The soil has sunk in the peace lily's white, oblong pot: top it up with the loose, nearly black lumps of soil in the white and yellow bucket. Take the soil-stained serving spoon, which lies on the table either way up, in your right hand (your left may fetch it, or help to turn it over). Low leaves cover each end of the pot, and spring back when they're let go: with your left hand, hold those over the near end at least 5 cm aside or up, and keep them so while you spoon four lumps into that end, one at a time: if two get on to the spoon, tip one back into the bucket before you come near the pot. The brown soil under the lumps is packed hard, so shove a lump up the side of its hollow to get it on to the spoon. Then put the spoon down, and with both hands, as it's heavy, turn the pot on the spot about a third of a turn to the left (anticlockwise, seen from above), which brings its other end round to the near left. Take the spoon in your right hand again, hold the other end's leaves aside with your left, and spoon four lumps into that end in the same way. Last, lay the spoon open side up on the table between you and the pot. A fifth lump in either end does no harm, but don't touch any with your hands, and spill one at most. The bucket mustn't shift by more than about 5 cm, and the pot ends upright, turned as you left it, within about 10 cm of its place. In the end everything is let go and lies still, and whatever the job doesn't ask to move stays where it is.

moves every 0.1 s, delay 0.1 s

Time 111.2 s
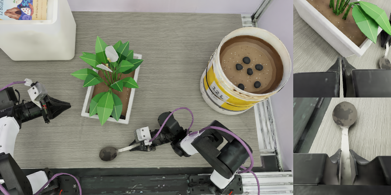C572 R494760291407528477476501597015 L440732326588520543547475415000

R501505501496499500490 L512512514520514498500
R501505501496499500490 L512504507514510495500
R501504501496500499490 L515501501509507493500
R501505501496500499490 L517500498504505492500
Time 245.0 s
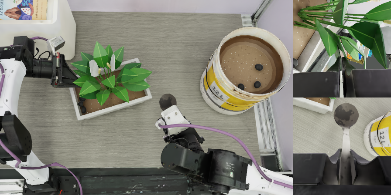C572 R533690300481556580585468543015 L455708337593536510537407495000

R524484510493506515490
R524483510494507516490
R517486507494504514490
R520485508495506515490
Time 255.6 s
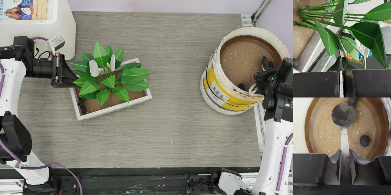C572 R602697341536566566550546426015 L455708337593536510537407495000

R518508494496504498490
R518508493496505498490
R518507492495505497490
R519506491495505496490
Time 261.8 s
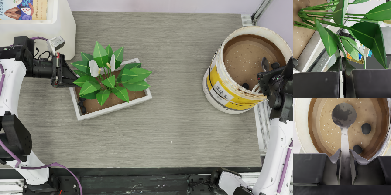C572 R601693338532570564546548425015 L455708337593536510537407495000

R497493502503498502490
R498495501502499501490
R499497501
R500498500
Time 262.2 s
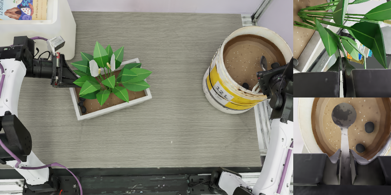C572 R600691338529569566546550427015 L455708337593536510537407495000

R501498500
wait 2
R503498497498496493490
R505496495495492486490
R505495493492488479490
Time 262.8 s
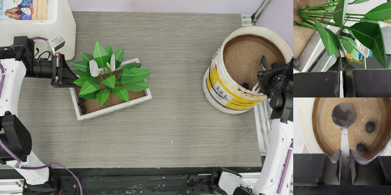C572 R600691339529569567548550428015 L455708337593536510537407495000

R505495492490486475490
R505498491488486472490
R504500491487485472490
R505500490486485471490
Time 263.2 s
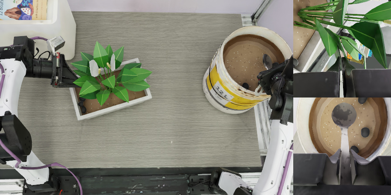C572 R601688337534566567567533433015 L455708337593536510537407495000

R507499489486486471490
R507498488487486470490
R507498487487486470490
R508498485487487470490
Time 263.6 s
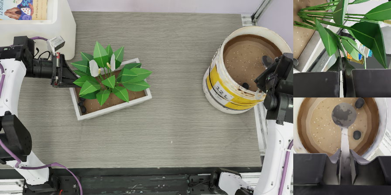C572 R601688336540564565581509442015 L455708337593536510537407495000

R508500483486487470490
R508504483485488470490
R509507483484488470490
R509507484484488471490
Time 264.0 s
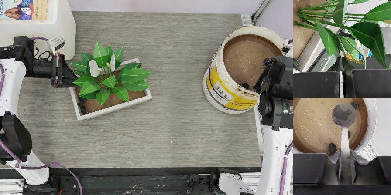C572 R602686332545561565587486453015 L455708337593536510537407495000

R510506485484487472490
R510503486483487473490
R509501487482487474490
R508501489480487476490
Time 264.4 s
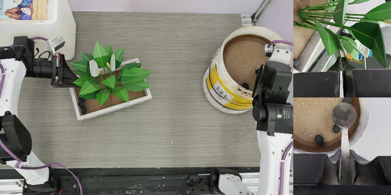C572 R603687328550560563586461468015 L455708337593536510537407495000

R508502488478486477490
R509503488476486479490
R509501489474485480490
R508499492473485481490
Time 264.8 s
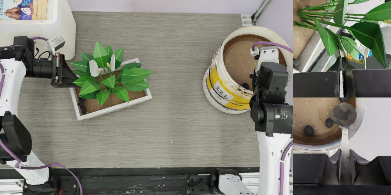C572 R605687326552561560581443487015 L455708337593536510537407495000

R508498493473484482490
R508499493472484484490
R508500493472483485490
R508499494471482486490
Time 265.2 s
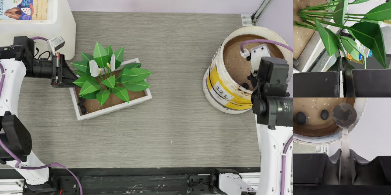C572 R606684326552566555573433511015 L455708337593536510537407495000

R509501495471482488490
R508502496470481490490
R509503497470481492490
R507504498475484494490
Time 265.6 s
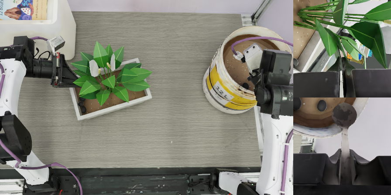C572 R609682327550571548562431537015 L455708337593536510537407495000

R506504498479487496490
R505504499483489497490
R505503500486491498490
R504504500488493498490
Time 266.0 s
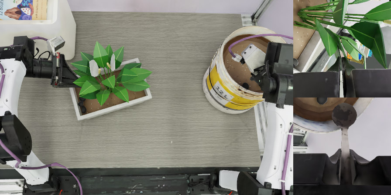C572 R611680328548576543555436553015 L455708337593536510537407495000

R501506498490495499490
R500507497492496499490
R500507496493497499490
R500506496494498499490
